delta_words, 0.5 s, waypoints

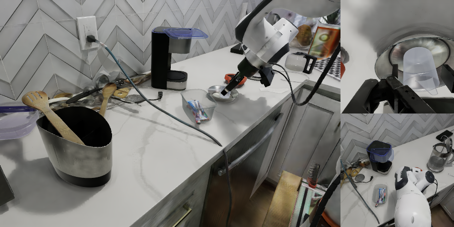R 264 421 894, -44 86 24, -47 0 -88, 64. Camera 455, 3 52 85, 100 -5 0

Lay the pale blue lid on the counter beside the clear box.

R up 90 near 10 tipaway 6 cw 6 tipright 5 close 1
